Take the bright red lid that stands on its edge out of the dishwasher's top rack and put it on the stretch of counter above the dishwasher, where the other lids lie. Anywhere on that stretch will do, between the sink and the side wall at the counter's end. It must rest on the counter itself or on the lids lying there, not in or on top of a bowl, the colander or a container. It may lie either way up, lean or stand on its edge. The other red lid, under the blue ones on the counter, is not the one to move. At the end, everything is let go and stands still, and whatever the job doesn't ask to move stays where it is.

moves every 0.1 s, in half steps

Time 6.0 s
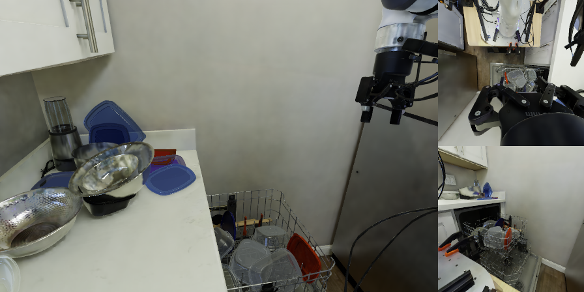C524 R599548389492597479404487475088e624489287

R492526509502498497500
R486552517507496492500
R479578525509496489500
R480592527509496484500
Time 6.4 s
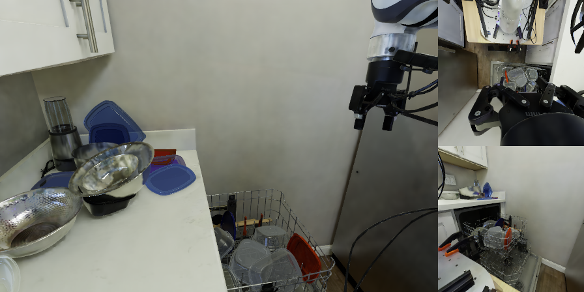C524 R598553391494598481404489473088e624489288

R480594527510496483500
R485572522509498484500
R487570523509498484495
R486572524511498485495
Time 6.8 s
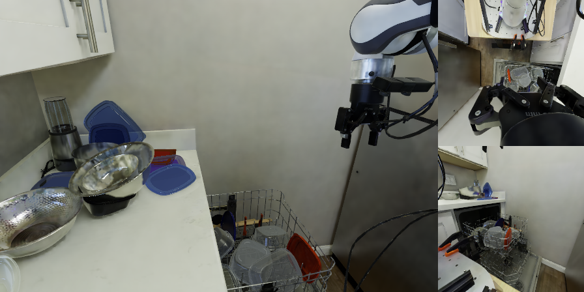C524 R594567396501599485405497470085e622488291

R484580528512496484500
R488566521510498487500
R487568523508498486500
R488572525511498485500
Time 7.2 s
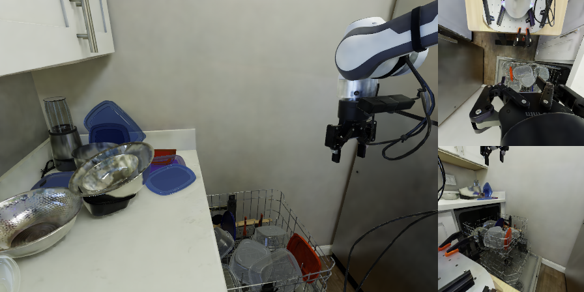C524 R591578399507599489405503468083e621487294

R485582530512496484500
R489566524508498486500
R489570524508498486500
R489572528511498485500
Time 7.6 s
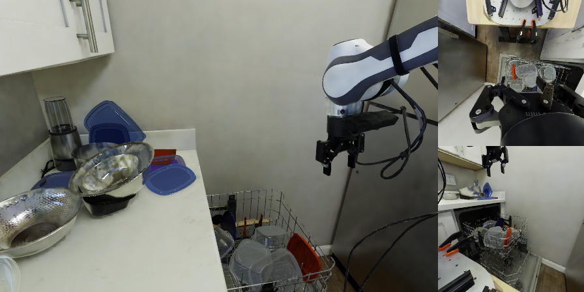C524 R589589403513599493406510466083e618486299

R485582530512496484500
R486566524510498487500
R486570524508498486493
R488574530510498487493
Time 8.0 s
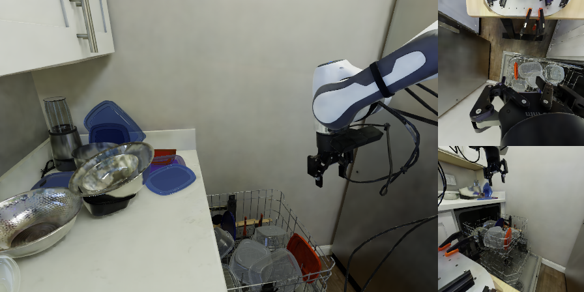C524 R586600406519598498408517465078e615485306

R486582533511496485495
R490568526509498489500
R490572526510498487500
R491574532510498487500
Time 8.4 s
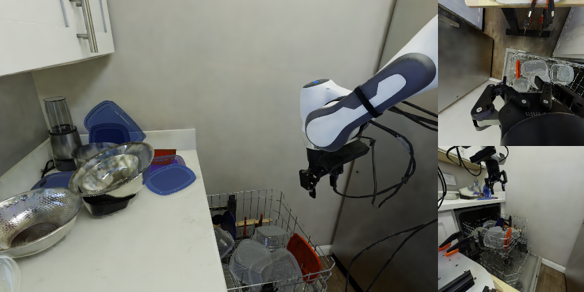C524 R584610409524597502410523464076e612485314

R490584533511496485500
R491568527509498489500
R490574529509498489495
R490576533509498489495
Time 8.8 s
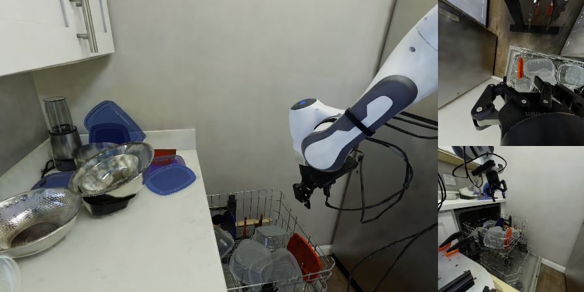C524 R583623412531595508413532463073e608487325

R488582541510498487500
R488568537508498491500
R486572540509498489500
R487576543510498490500
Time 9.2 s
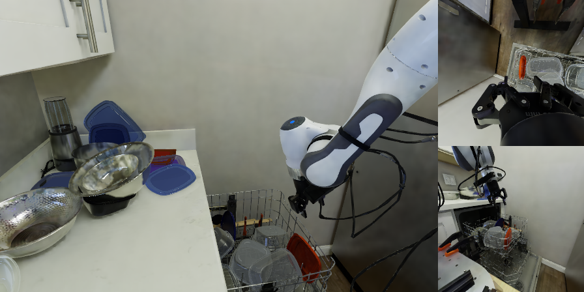C524 R582632415536593512415537462071e605490335

R486586545511498488500
R485572538508498491500
R487576539508498491495
R489580542510498490495
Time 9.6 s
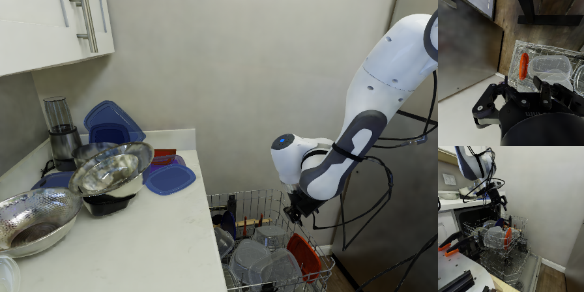C524 R581645418541590516419544462068e600496348

R494588547511498488500
R493574540509498492500
R496576539505500496500
R500572539
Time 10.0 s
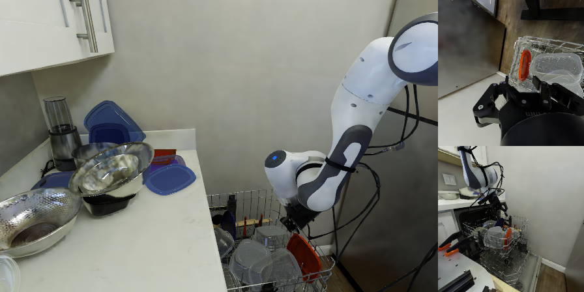C524 R580656422544588519421548462066e596503357

R504568541
R504564537
R502554533
R502544529
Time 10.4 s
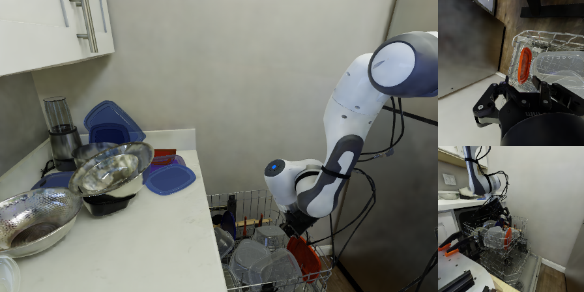C524 R582664424544588519421548462066e594509363

R503534527
R504526525
R503522523
R504520521
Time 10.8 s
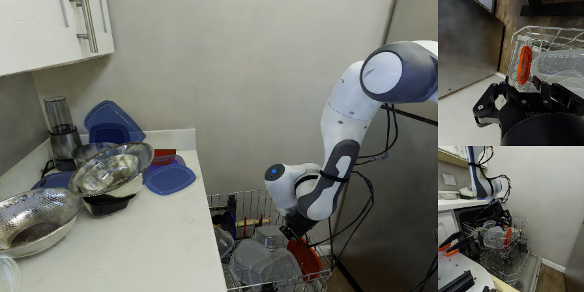C524 R582669426544588519421548462066e593513367

R502520520
R504520521
R503514518
R502508517
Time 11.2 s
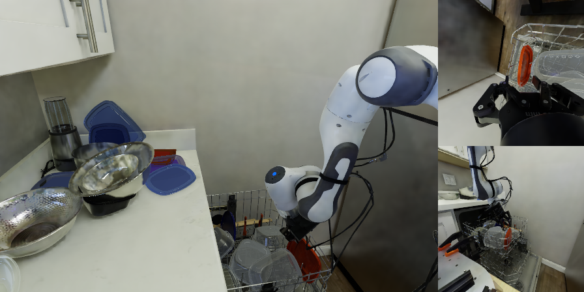C524 R583672427544588519421548462066e592514368

R498504515
R498500515
R498500515
R498500511
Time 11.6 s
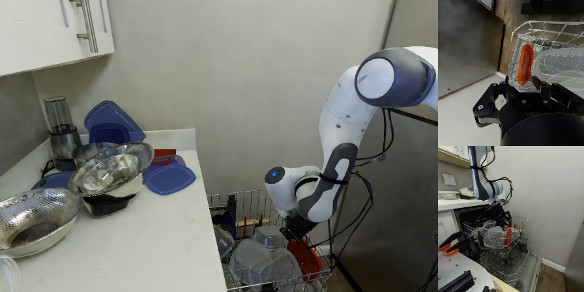C524 R583672428544587519421548463066e592515368

R499502506
hold
hold
hold
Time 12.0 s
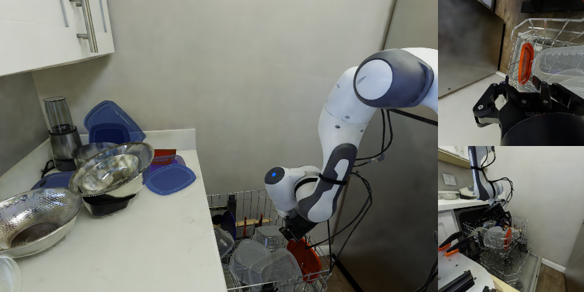C524 R583672428544587520421549463066e592515369

hold
hold
R506520510501500498478
R509538517502500497478
R510550522502500497481
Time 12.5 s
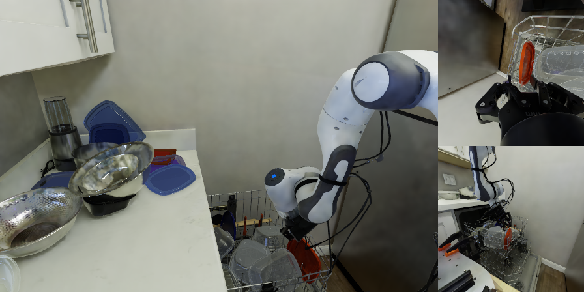C524 R584674430545587521421550463050e591517370

R506544517501500498490
R506540513501500498490
R509532512501500498491
R509528512501500498493
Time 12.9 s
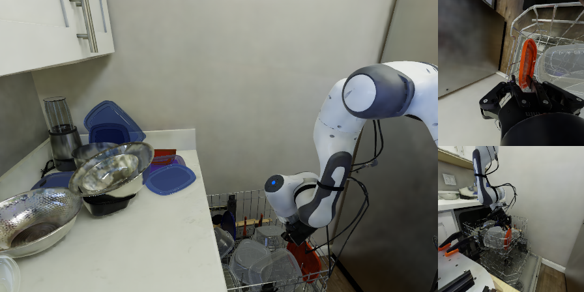C524 R586680431546586521422551464035e590522373

R508524509
R507522508
R508520507
R506518506
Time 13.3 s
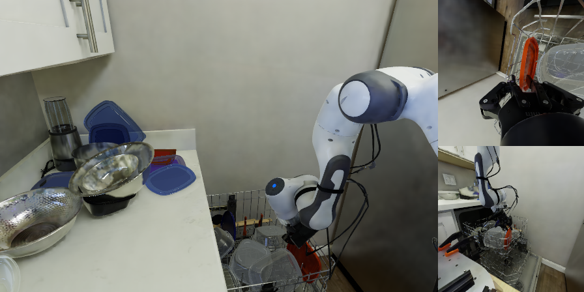C524 R587683432547586521422551464035e589525375

R506518506
R504514505
R502510504502502501466
R501504503502502501466
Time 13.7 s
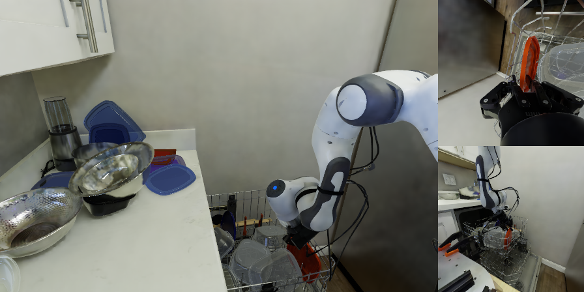C524 R588685433547586522422551464027e589526376

R499502502500500500468
R499500502499500502478
R497500501499500502487
R500500500500500500491
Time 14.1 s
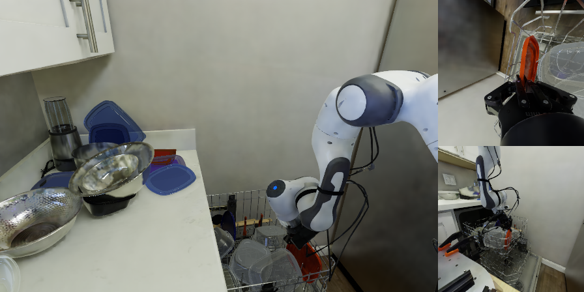C524 R588685433546586522422551464010e589526376

R500500500500500500491
R500500500500500500491
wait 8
R502474497
R505446496
R508398491
R512352486
R518316480
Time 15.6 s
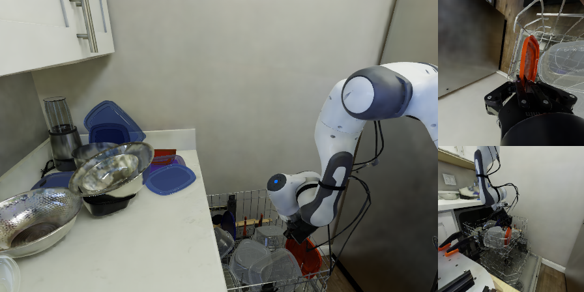C524 R587677434545586523421550464010e591520372

R524346475
R528344463
R531346451493502496491
R528334447493502496491
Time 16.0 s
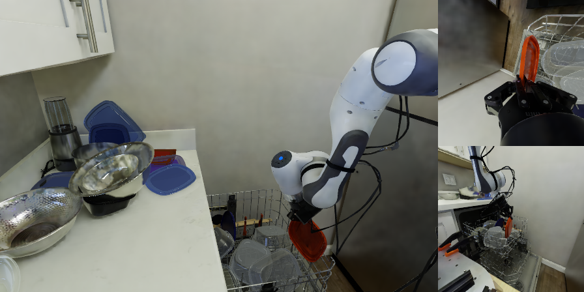C524 R588656435545586524421551465010e596506361

R525370452493500496491
R522410457495500497491
R521454459495500497491
R517482462493500496491
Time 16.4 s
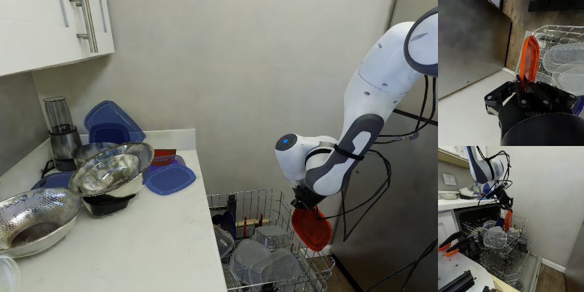C524 R590643433545586524421551466010e600498352

R514490467493500496491
R511490472493500496491
R509486480
R507486488
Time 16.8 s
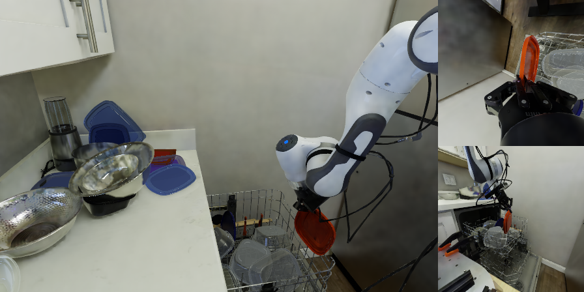C524 R591643430546586522422551464010e601498351

R506488494
R502494497
hold
hold
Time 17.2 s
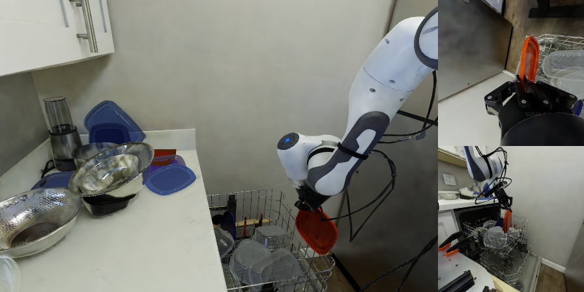C524 R591642429546586522422551464010e601496349

R499504502
R498504503
R498504503
R498504503
R498504503
R498504503
R498504503
R498504503
R495478501498502503491
R488450500498502508491
R472408496493502521491
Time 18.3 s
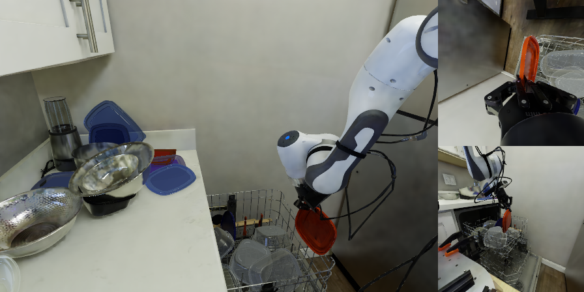C524 R590640428544588519420548464010e602495347

R461372491489502531491
R446352481487502539491
R439348470487500543491
R426360455486500545491
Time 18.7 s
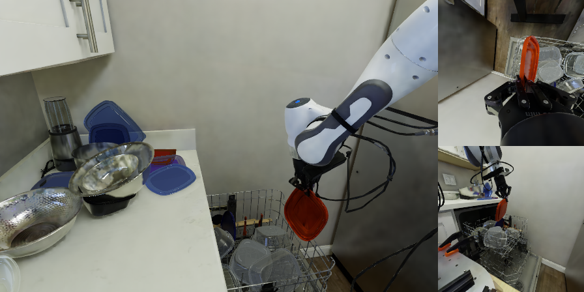C524 R580621427525596510411527463010e606490335

R418376446484500544491
R418404446487502539491
R421424452487502534491
R423438458489502531491
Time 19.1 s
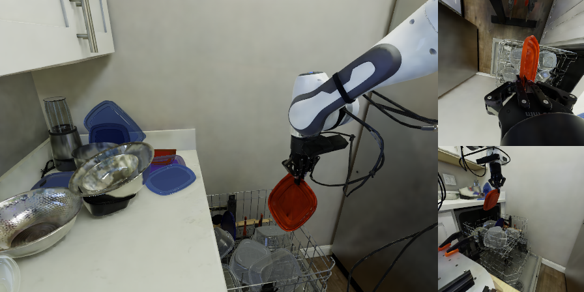C524 R566607420504600502407504464010e609487323

R449458473493500521491
R447462476493500521491
R440464477492502523491
R426460472489502528491
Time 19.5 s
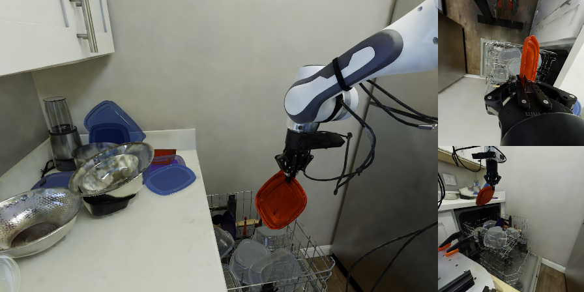C524 R557603415491600497407491464010e609486320

R446466481491502520491
R445468480493502521491
R437470478492504523491
R424470472490504526491
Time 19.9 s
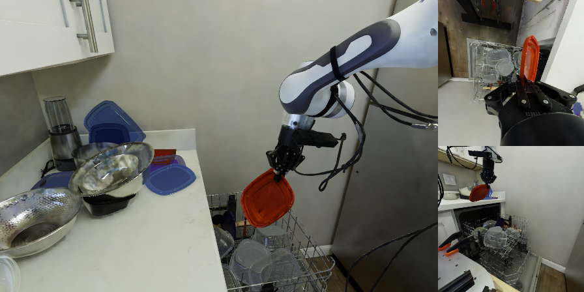C524 R546600411479597492409478466010e609486319

R445474480493502519491
R442478480493502521491
R436482479492504523491
R424484475489504528491
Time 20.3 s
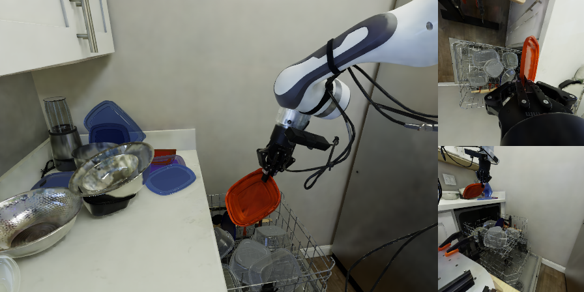C524 R535597406467594487412465469010e609486319

R444488484491504520491
R442496485491504520491
R434504483490504522491
R420508479490504526491
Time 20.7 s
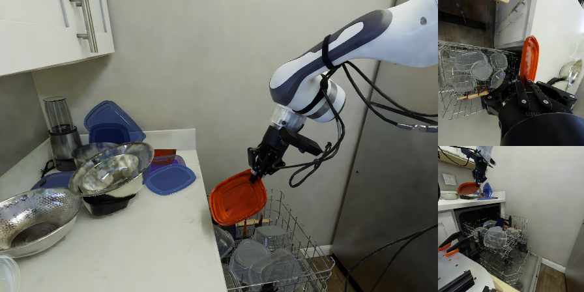C524 R525596401456588482417452472010e608486320

R441510489493504519491
R439516493493504519491
R434520494494506522491
R420524491492506526491
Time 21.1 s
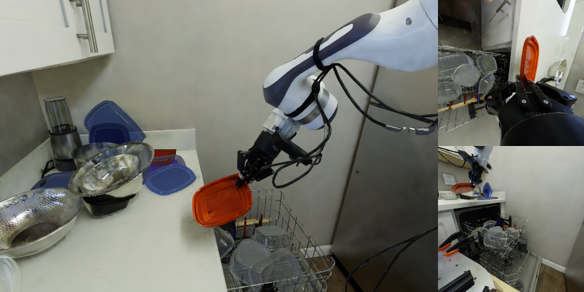C524 R514597396445580477423440476010e606487322

R440522500494506518491
R440530500496506514491
R435534502497506512491
R421538496496506514491
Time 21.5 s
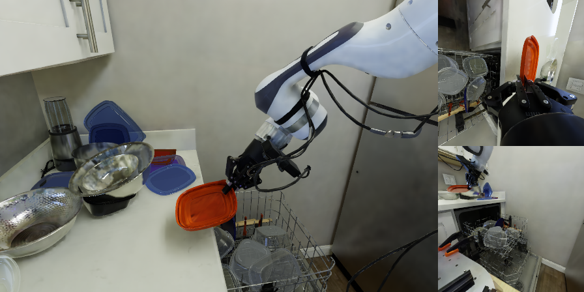C524 R504600392437573475430432479010e603488326

R441534503499506509491
R441544503
R440552505
R434556503
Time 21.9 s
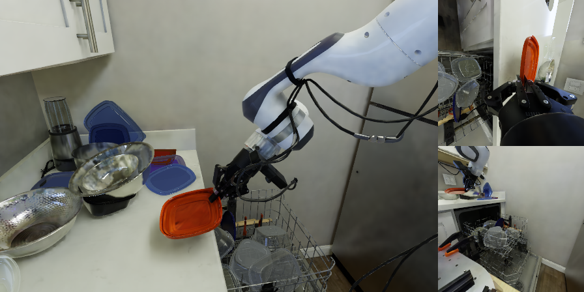C524 R495605388434570474432429481010e598490330

R446550506
R453550510
R461548517
R466548520
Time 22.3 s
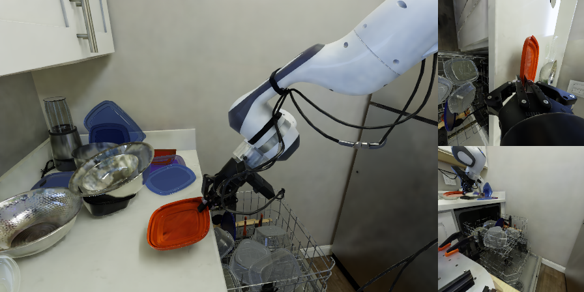C524 R488610386434570474432429481010e593492335

R473542519
R479538520
R482534520
R486530520504504498491
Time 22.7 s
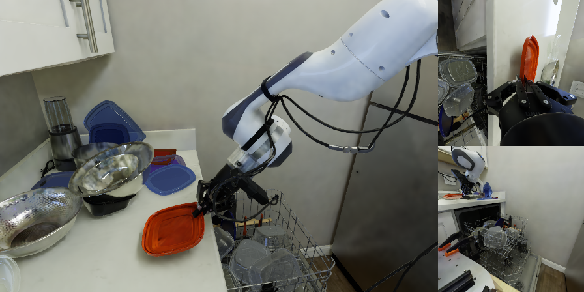C524 R485614385434570474432429481010e590494338

R486530520504504498491
R489528519504504498491
R491528520504504498491
R491528520505504496491
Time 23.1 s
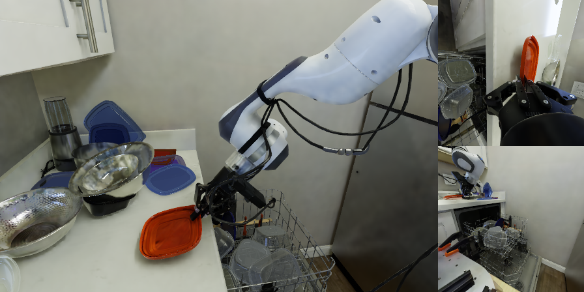C524 R483617385434570473432429481010e589496339

R493526521505504496491
R495522520505506496491
R498518520504506498491
R500514521505506499491
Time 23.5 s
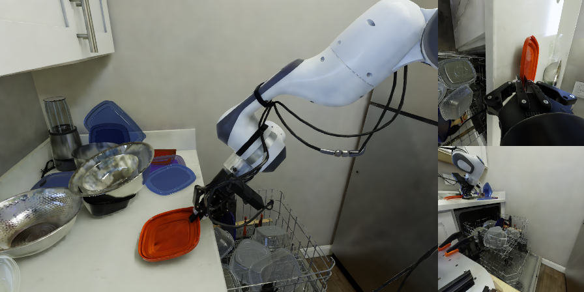C524 R482618385434570473432429481010e588496340

R501512519505504499491
R502512520505504496491
R501510514
R501508510
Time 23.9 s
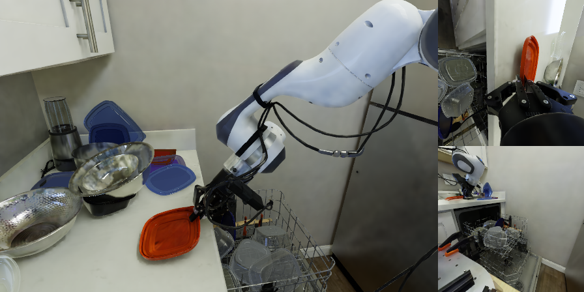C524 R482619387434571476432430481010e587497341

R501506505
R502502504
hold
hold
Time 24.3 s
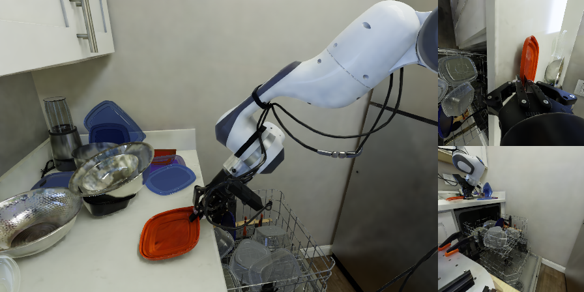C524 R482620388434571476431430481010e587497341

hold
hold
hold
hold
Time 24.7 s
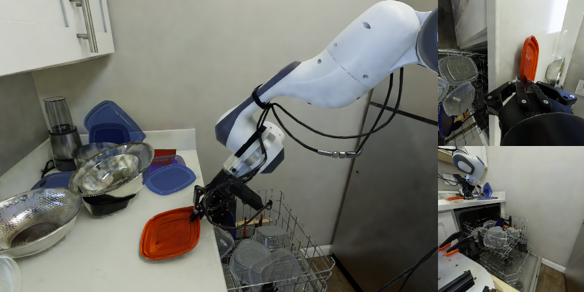C524 R482620388435572476431431481010e587497341

hold
R501498498499500502515
R503498499499500502515
R507498500499500502524
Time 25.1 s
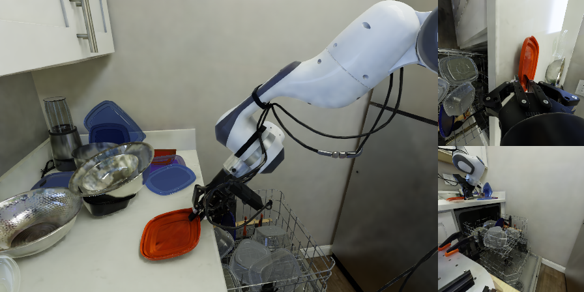C524 R482620388435572476430431481022e587497341

R511496502499500502515
R521492503499500502507
R531490506
R550478510
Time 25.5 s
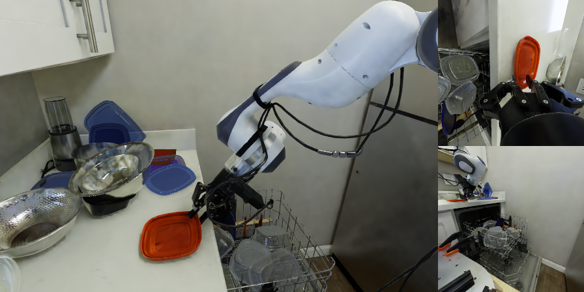C524 R484620390435572477430431482034e588497341

R567468511
R583448513501496503524
R592432512502496501524
R592416509502496501540
